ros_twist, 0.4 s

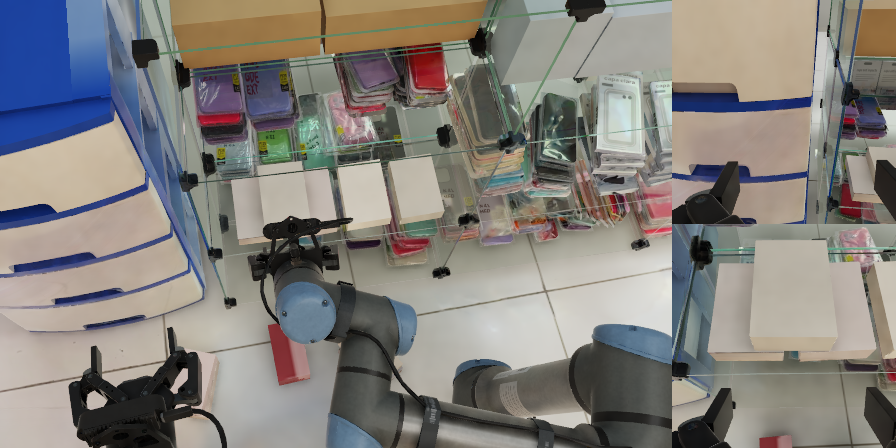R 404 -33 440, 61 0 -79, -1 -100 0, 87. L 217 184 699, 94 10 -33, 10 -99 0, 88. Camera -3 -5 1527, 38 -10 -92, -16 -99 4

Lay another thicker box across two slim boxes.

right_twist: {linear: {x: -0.012, y: 0.066, z: -0.048}, angular: {x: 0.02, y: 0.05, z: -0.02}}
right_gripper: {position: 0.088}
left_twist: {linear: {x: 0.000, y: 0.000, z: 0.000}, angular: {x: 0.00, y: 0.00, z: 0.00}}
left_gripper: {position: 0.088}
